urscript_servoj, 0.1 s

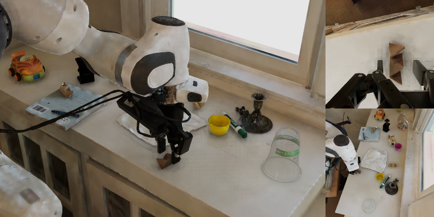R joints -15 -21 -9 -151 -4 132 7, 371 -163 24, 1 -1 -100, 45 89 0, 50. Camera -409 -484 696, 77 33 -54, 40 -92 0
servoj([-0.2629, -0.3583, -0.1541, -2.6344, -0.0699, 2.2995, 0.1196])
rq_move(111)

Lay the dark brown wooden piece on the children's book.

servoj([-0.2573, -0.3311, -0.1632, -2.6372, -0.0643, 2.3246, 0.0928])
